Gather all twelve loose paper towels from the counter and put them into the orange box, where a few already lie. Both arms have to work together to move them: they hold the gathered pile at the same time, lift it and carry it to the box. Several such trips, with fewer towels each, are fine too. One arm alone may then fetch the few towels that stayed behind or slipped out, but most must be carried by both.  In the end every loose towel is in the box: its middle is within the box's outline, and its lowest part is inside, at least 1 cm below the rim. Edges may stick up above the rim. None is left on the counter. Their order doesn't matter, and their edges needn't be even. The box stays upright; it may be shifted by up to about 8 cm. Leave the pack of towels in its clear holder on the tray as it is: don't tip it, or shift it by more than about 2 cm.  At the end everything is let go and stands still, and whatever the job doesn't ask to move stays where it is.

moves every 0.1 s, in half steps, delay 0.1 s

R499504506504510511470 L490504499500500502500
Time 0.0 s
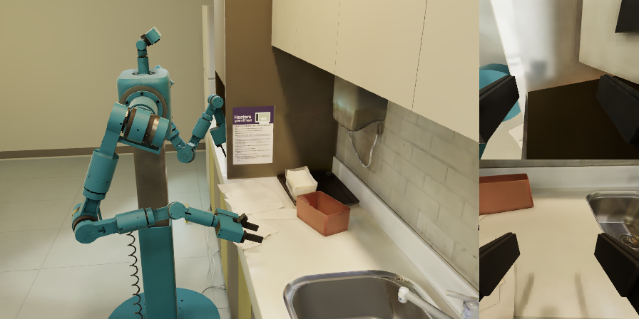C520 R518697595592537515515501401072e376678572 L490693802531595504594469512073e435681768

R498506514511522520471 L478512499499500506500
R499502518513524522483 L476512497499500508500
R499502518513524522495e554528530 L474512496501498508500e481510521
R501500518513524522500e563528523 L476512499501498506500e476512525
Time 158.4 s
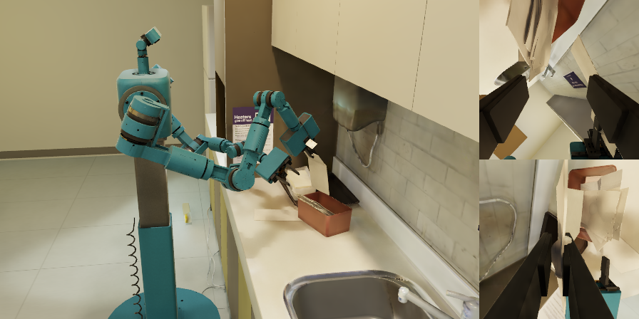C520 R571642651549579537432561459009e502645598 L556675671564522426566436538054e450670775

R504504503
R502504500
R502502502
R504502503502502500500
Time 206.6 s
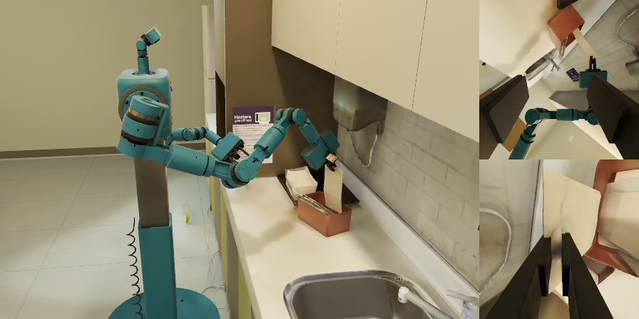C520 R596662666553579531432562461008e503640602 L505674725564523427567436538054e399678825

R504508503
R502508502
R502510500
R502510500
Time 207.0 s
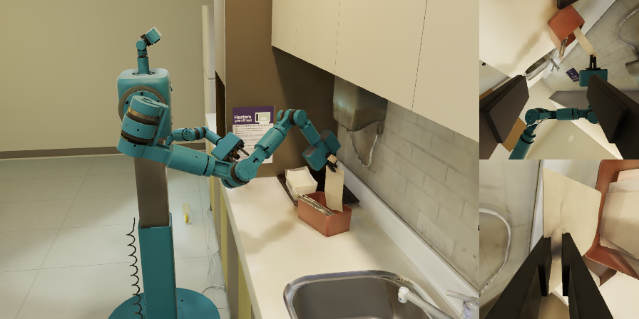C520 R597663666554578531432562461008e503640603 L505674725564523427567436538054e399678825

R502508500
R500506500
R500504500
R500504500
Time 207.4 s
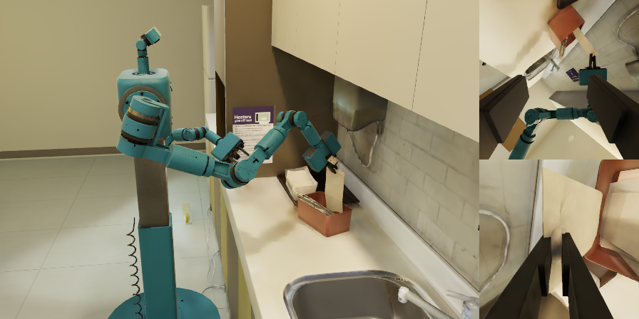C520 R597664666554578531432562461008e503640603 L505674725564523427567436538054e399678825

R498504500
R498506500
R500506500
R500504500
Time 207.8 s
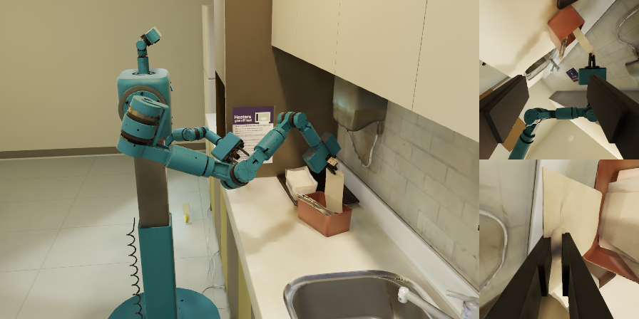C520 R597665666553579531432562461008e503641603 L505674725564523427567436538054e399678825

R498504498
R498506500
R500506500
R500504500
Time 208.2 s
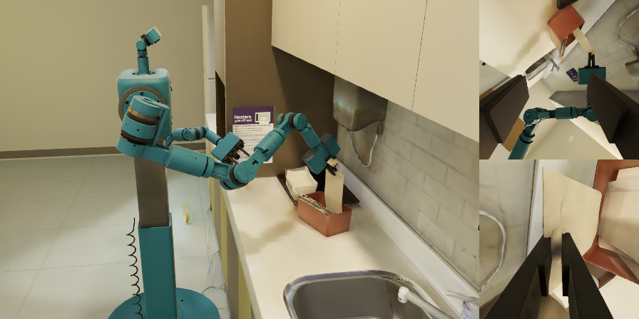C520 R597666666553579531432562461008e502642603 L505674725564523427567436538054e399678825

R498504498
R498504498
R500504500
hold
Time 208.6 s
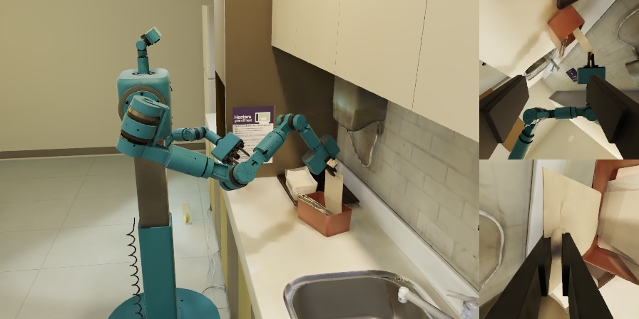C520 R596667666553579531432562461008e502643602 L505674725564523427567436538054e399678825

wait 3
R494502497
R491502495
R485506492500500498492
R481508489
R480508487502500498492
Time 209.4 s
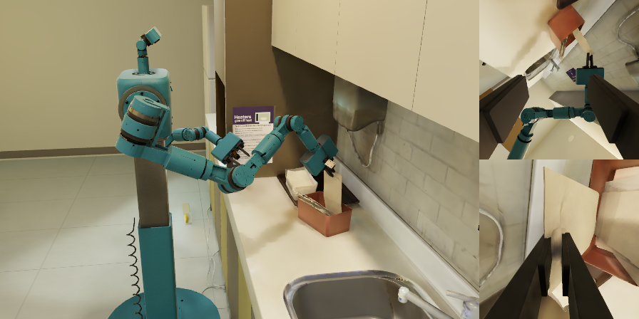C520 R593668665554578531433563460008e500646601 L505674725564523427567436538054e399678825

R480506487
R480508487502502498492
R479508489
R478510487500500498492
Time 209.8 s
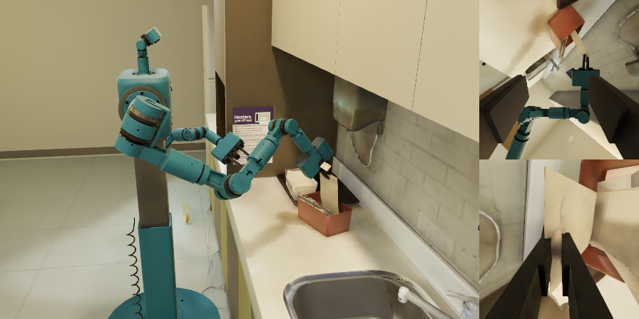C520 R589670662556577532434564461008e497651597 L505674725564523427567436538054e399678825

R480508487501500496492
R480508487
R479510489502500498492
R479510489
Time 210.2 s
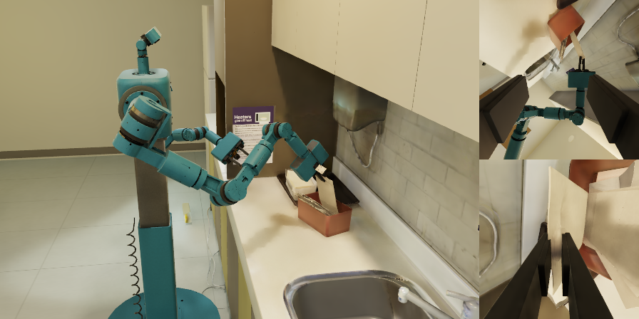C520 R584671660557575533436566461008e493656594 L505674725564523427567436538054e399678825

R480512487502500498492
R482510487e477528495
R480512487e476526497
R479512489502500498492
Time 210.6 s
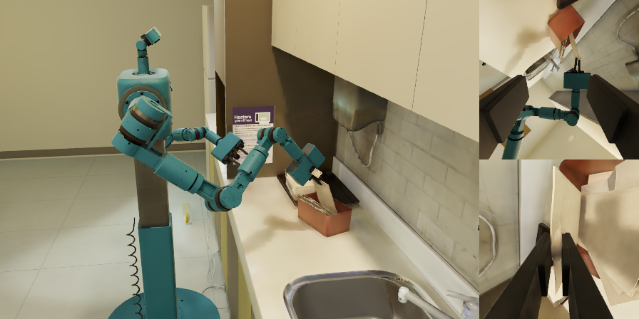C520 R580673656558574533436567463008e489661591 L505674725564523427567436538054e399678825

R481512489
R489510492
R491508495500500498492
R487508492
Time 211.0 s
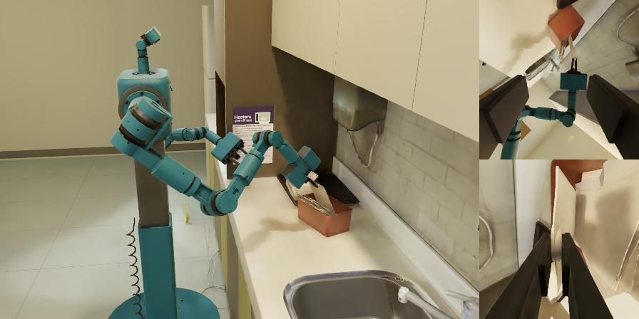C520 R577675655559573534437568463008e486664590 L505674725564523427567436538054e399678825

R487510492
R491508495
R491508495500500498492
R491508495
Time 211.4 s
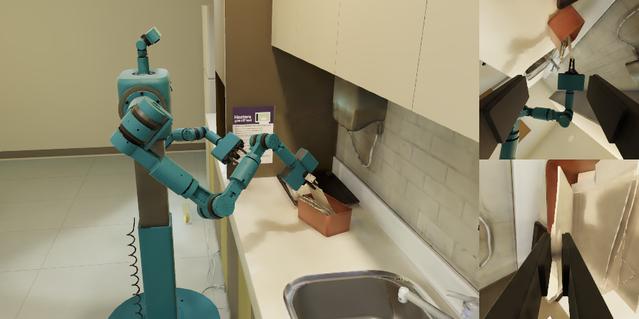C520 R575677653560572534438569463008e484667588 L505674725564523427567436538054e399678825

R491508495
R493506495
R493506495502500498492
R492504497
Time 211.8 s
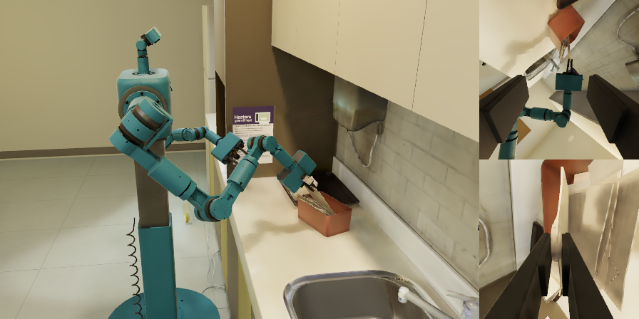C520 R573678652561572535438570463008e481668587 L505674725564523427567436538054e399678825

R493506495
R495504495
R496504497
R496502499
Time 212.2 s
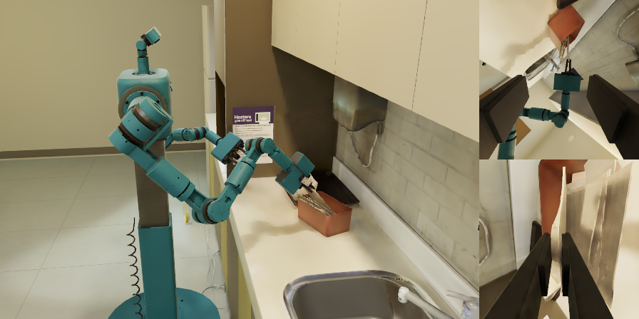C520 R572679652561572535439570463008e480670586 L505674725564523427567436538054e399678825

R496502497
R496502497
R496504497
R496504497
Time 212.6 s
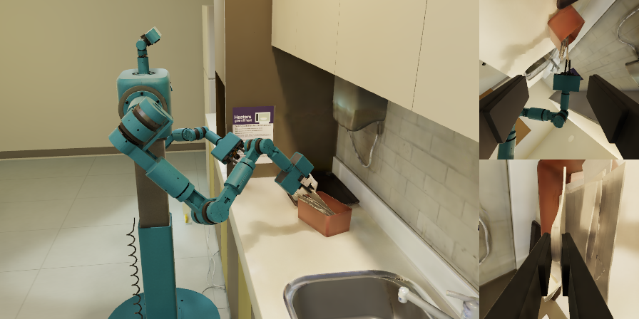C520 R571679651561571535439570463008e479670586 L505674725564523427567436538054e399678825

R496502497
R496502497
R498502498
R498502498
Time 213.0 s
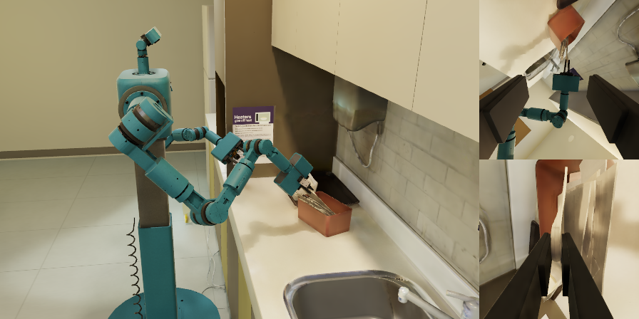C520 R570680651561571535439570463008e478671585 L505674725564523427567436538054e399678825

R496504497
R496504499500500498492
R496502497
hold
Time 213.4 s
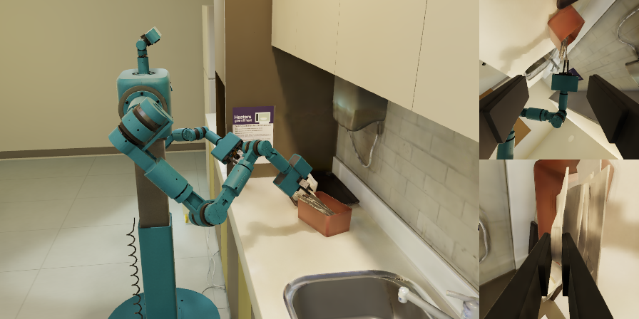C520 R569680650561571535439571463008e477671585 L505674725564523427567436538054e399678825

hold
hold
hold
R500500500500500500517
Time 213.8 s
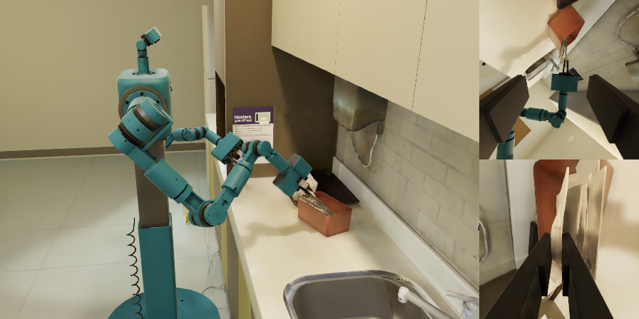C520 R569680650561571535439571463008e477672584 L505674725564523427567436538054e399678825

R500500500500500500517
R500500500500500500510
hold
hold
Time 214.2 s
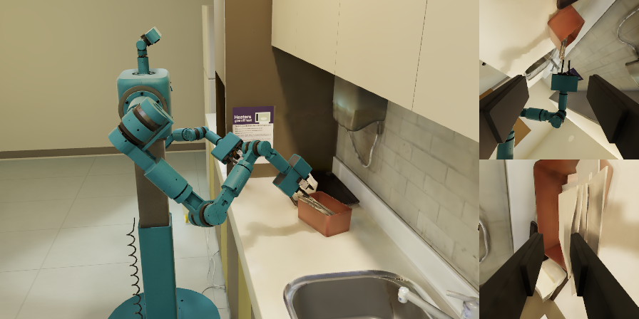C520 R569680650561571535439571463024e477672584 L505674725564523427567436538054e399678825

hold
hold
hold
R491490495
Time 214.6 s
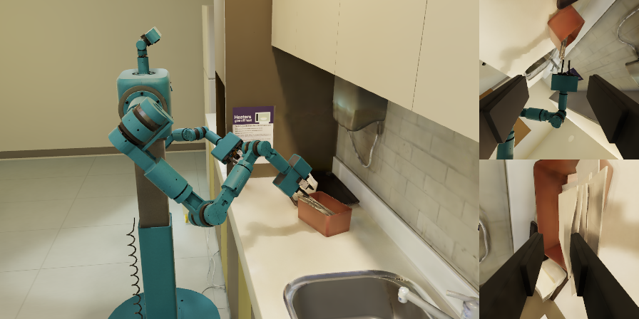C520 R569680650561571535439571463024e477672584 L505674725564523427567436538054e399678825

R481478489
R480474487502500500518
R478474487502500500518
R472466484500500500508
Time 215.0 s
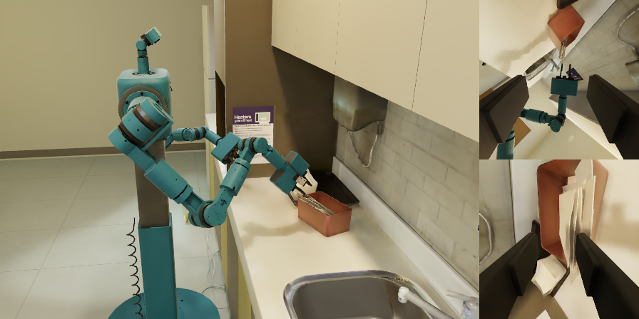C520 R565675648561571535440571464043e477672583 L505674725564523427567436538054e399678825

R466458481
R464456481
R464456481
R481476489
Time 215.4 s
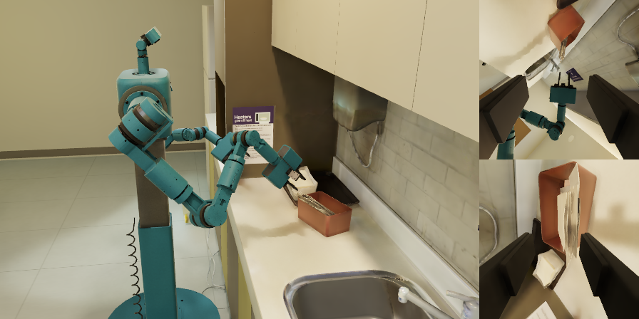C520 R557667643561571535439570463043e478671582 L505674725564523427567436538054e399678825

R498494498e497504510
Re497504510
hold
hold
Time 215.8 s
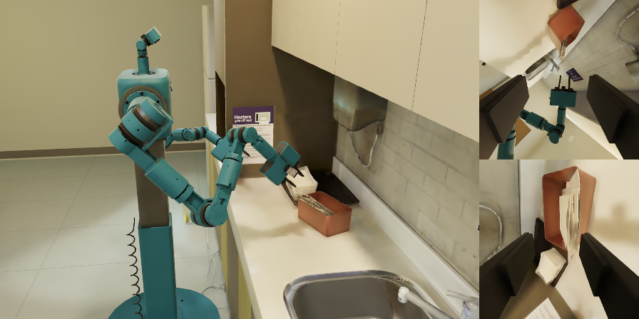C520 R556665643561570535439571464043e478671583 L505674725564523427567436538054e399678825

hold
hold
hold
hold
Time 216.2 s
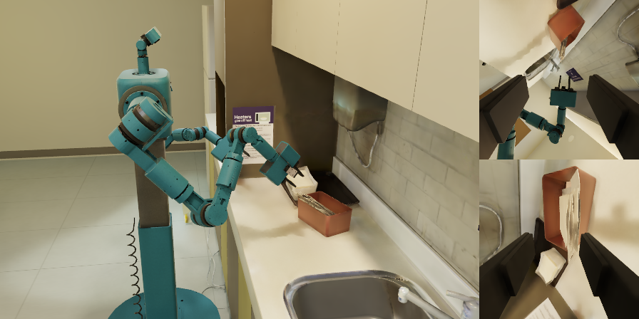C520 R556665643561570535439571464043e478671583 L505674725564523427567436538054e399678825

hold
hold
hold
hold
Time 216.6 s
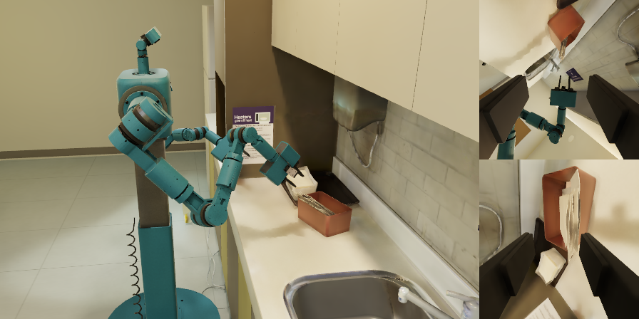C520 R556665643561570535439571464043e478671583 L505674725564523427567436538054e399678825

hold
hold
hold
hold
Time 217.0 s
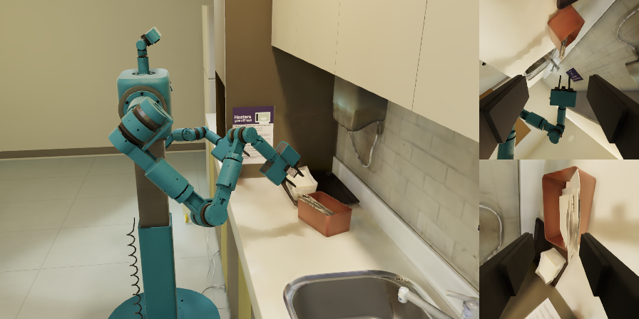C520 R556665643561570535439571464043e478671583 L505674725564523427567436538054e399678825

done
